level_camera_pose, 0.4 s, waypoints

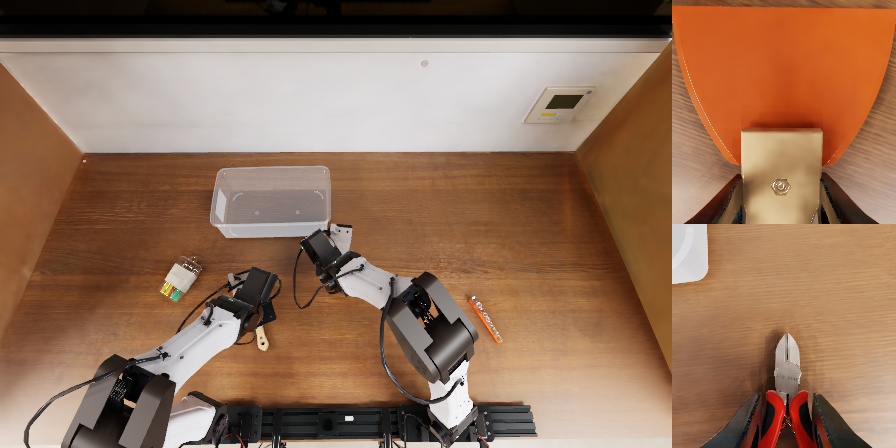R 15 875 362, 8 84 54, 99 -3 -10, 26. L -197 879 218, -12 95 28, 93 1 36, 34. Camera 896, 1 88 47, 100 -1 0
R504719340508584554599497490026 L451720304488595528593501536034

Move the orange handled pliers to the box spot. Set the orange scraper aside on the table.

R502719341506583555600499490000 L450719305488595529593501536000
